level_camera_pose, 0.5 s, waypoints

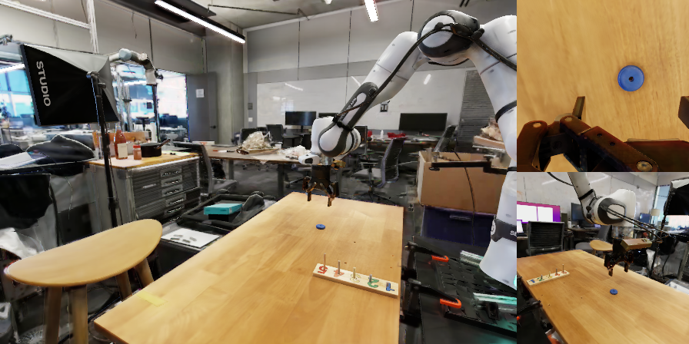R 246 342 1013, -1 100 3, 76 3 -65, 84. Camera 443, 0 20 98, 100 0 0
R561585503499600503576503435084

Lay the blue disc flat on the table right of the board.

R564584500499600500576501435083
